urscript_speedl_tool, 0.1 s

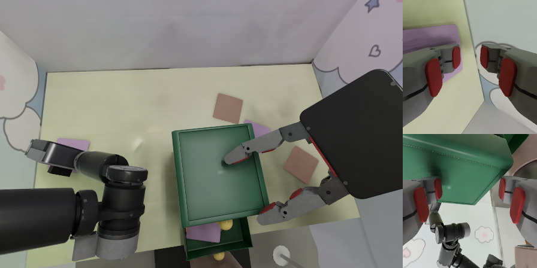R 139 383 5, -58 75 -33, 44 -6 -90, 106. L -375 593 105, -71 67 19, -65 -74 17, 42. Camera 629, 11 95 28, 99 -12 0

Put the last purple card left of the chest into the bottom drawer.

speedl(in_tool([0.000, 0.000, 0.000, 0.00, 0.00, 0.00]), a=5) # right
rq_move(1) # right
speedl(in_tool([0.003, -0.008, 0.002, 0.02, 0.01, 0.02]), a=5) # left
rq_move(165) # left
